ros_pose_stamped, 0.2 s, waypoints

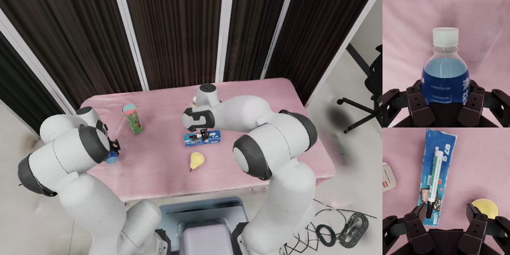R 498 -37 124, -4 8 -100, -96 -26 2, 63. L 436 449 59, -18 -6 -98, 39 -92 -2, 58. Camera -140 29 1135, 56 -1 -83, -7 -100 -3
right_pose: {position: {x: 0.4980, y: -0.0371, z: 0.1238}, orientation: {x: -0.794, y: 0.606, z: 0.043, w: 0.019}}
right_gripper: {position: 0.0633}
left_pose: {position: {x: 0.4362, y: 0.4493, z: 0.0588}, orientation: {x: 0.975, y: 0.199, z: -0.096, w: 0.011}}
left_gripper: {position: 0.0580}

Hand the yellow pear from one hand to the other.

right_pose: {position: {x: 0.4667, y: -0.0391, z: 0.1343}, orientation: {x: -0.841, y: 0.533, z: 0.088, w: 0.035}}
right_gripper: {position: 0.0849}
left_pose: {position: {x: 0.4257, y: 0.4408, z: 0.1091}, orientation: {x: 0.975, y: 0.193, z: -0.106, w: 0.021}}
left_gripper: {position: 0.0188}
